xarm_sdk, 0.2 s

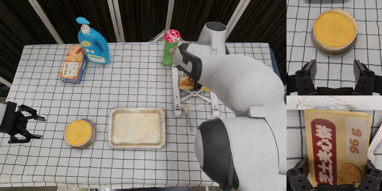R 652 -212 25, -17 -1 -99, -98 -6 17, 71. L 335 410 154, 5 -50 -87, -100 -10 0, 55. Camera 227 -13 839, 38 5 -92, 10 -100 -2
right.set_servo_cartesian([651.8, -211.9, 25.0, 170.3, 0.1, -86.5])
right.set_gripper_position(712)
left.set_servo_cartesian([335.4, 410.2, 154.2, 179.9, -29.9, -84.2])
left.set_gripper_position(548)

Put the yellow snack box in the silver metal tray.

right.set_servo_cartesian([651.0, -212.1, 25.7, 169.8, 0.0, -86.5])
right.set_gripper_position(311)
left.set_servo_cartesian([335.4, 410.3, 154.2, 179.9, -29.9, -84.2])
left.set_gripper_position(550)
